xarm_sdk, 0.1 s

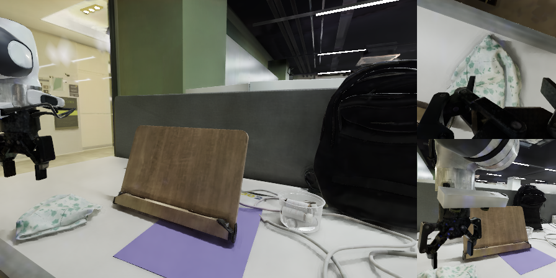R 310 281 135, 0 0 -100, -29 96 0, 88. Camera 85 -328 298, 88 45 -12, 46 -89 2
arm.set_servo_cartesian([309.8, 281.1, 135.5, 179.9, 0.2, -163.3])
arm.set_gripper_position(848)

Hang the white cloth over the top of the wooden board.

arm.set_servo_cartesian([301.7, 265.9, 95.9, 179.8, -0.1, -161.7])
